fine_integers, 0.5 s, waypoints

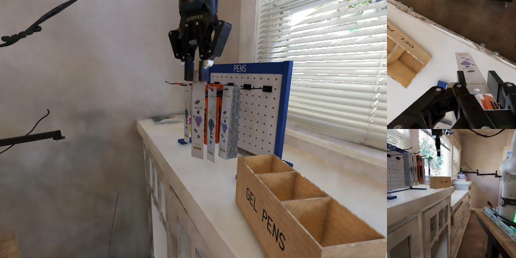R 460 -152 262, -8 -4 -100, -11 99 -3, 33. Camera 163 -463 272, 66 70 -27, 73 -68 0
46005,-15224,26213,1633,-30534,546,3300

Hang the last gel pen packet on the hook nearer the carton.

47200,-12384,23605,-3163,-31205,50,1931
